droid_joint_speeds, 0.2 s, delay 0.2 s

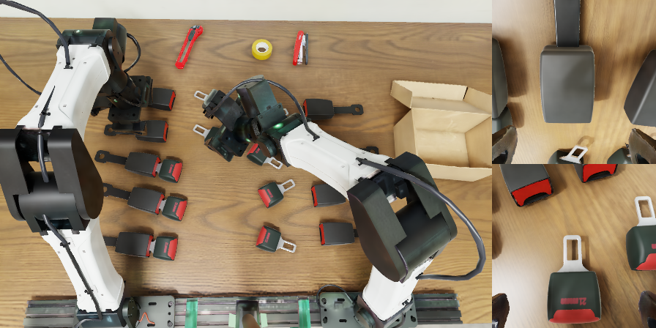R joints 33 114 71 -7 -19 -23, 392 62 75, 34 60 -72, 87 -49 0, 84. L joints 0 124 104 -69 10 -84, 420 230 83, 0 -16 -99, 100 -8 1, 76. Camera 60 28 788, 33 -4 -94, -2 -100 3

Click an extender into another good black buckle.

[-0.03, 0.22, -0.04, 0.22, -0.05, -0.03, 0.11, 0.00, 0.16, -0.08, 0.20, 0.01, 0.01, 0.20]
